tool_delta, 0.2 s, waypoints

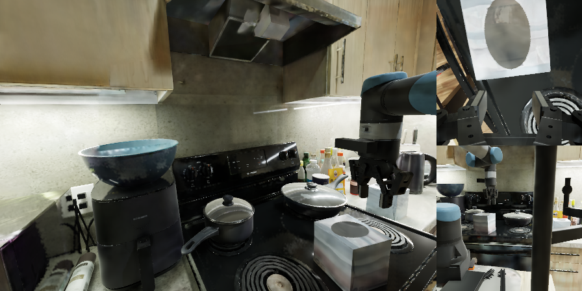R 398 217 407, 1 100 1, -8 -1 100, 46. Camera 417, -1 14 99, 100 6 0

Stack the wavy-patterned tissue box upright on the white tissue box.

R549460516501501484499
